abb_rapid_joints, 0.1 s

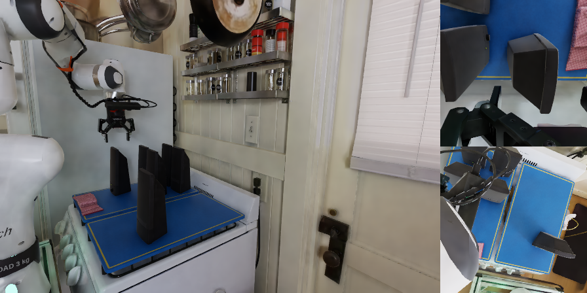R joints 68 2 -19 -114 0 115 -42, 367 425 278, 0 -1 -100, -100 1 0, 87. Camera 72 -646 444, 63 75 -17, 77 -64 3
MoveAbsJ [68.1,2.1,-19.1,-113.6,0.4,114.9,-41.6], vmax, fine, tool0;
g_MoveTo 86.6;

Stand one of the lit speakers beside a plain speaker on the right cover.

MoveAbsJ [68.1,2.8,-19.1,-116.4,0.7,118.9,-41.4], vmax, fine, tool0;
